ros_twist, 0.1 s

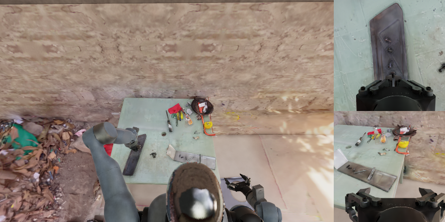R 292 -326 176, 77 23 -59, 25 -97 -4, 103. L 530 314 26, 12 3 -99, -28 -96 -6, 6. Camera -84 56 1256, 64 1 -77, 1 -100 -1

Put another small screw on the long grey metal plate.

right_twist: {linear: {x: 0.000, y: 0.000, z: 0.000}, angular: {x: 0.00, y: 0.00, z: 0.00}}
right_gripper: {position: 0.103}
left_twist: {linear: {x: -0.002, y: 0.011, z: -0.013}, angular: {x: 0.01, y: 0.00, z: 0.04}}
left_gripper: {position: 0.018}
